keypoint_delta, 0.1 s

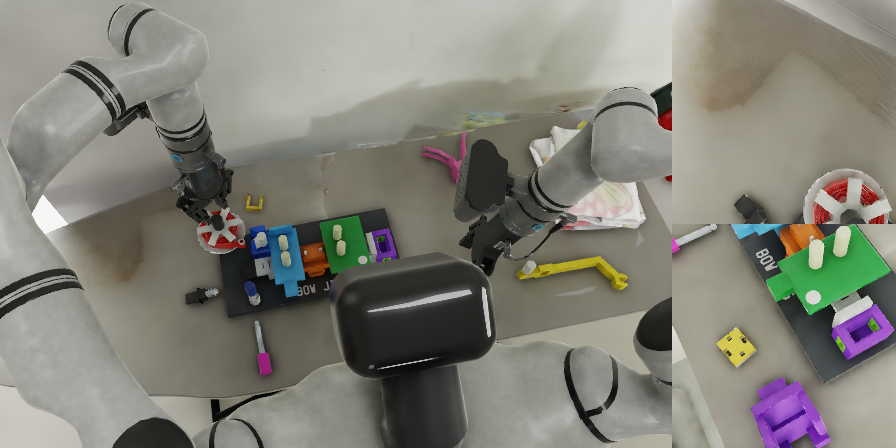R 190 762 351, -28 96 1, 23 6 97, 61. L -181 728 419, -2 100 1, 61 0 79, 27. Camera 870, 0 88 48, 100 0 0

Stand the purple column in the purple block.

R506505497498497491486498502 L500500500503499504498500497
